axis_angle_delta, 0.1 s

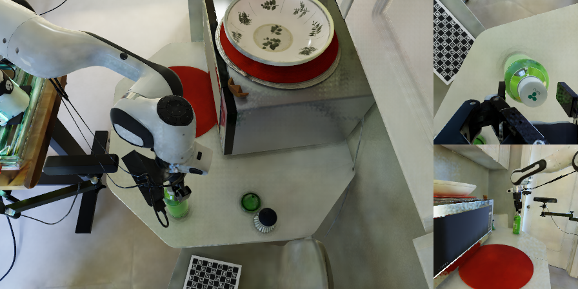R 635 -412 203, -13 -8 -99, -52 85 0, 62. Camera 735 -716 1018, 3 47 -88, 100 -4 1

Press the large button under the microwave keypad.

position: 0.5 0.8 3.4; rotation: 0.16 -0.37 0.91 1.0; gripper: 6.1
